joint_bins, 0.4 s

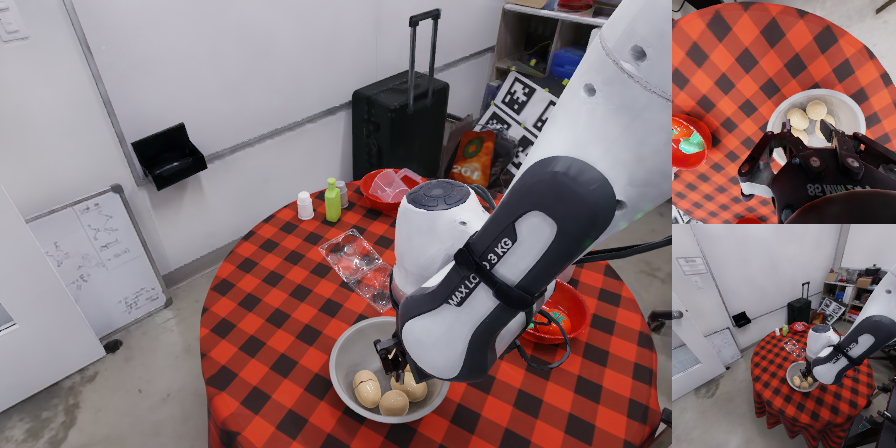R joints 27 37 -10 -127 18 163 26, 515 132 101, 0 0 -100, 41 91 0, 55. Camera 288 468 721, 60 -50 -63, -67 -74 -4

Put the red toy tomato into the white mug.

111 121 129 114 125 134 104 162
